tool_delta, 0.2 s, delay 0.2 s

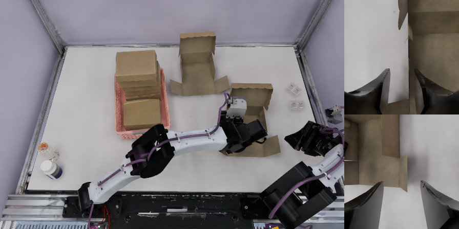R 404 831 380, -27 56 78, 89 45 -2, 50. L 187 894 474, 0 52 85, 100 5 -3, 30. Camera 956, -2 87 50, 100 2 0

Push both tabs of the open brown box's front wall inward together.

R487502508500500500501 L542498427487502501501
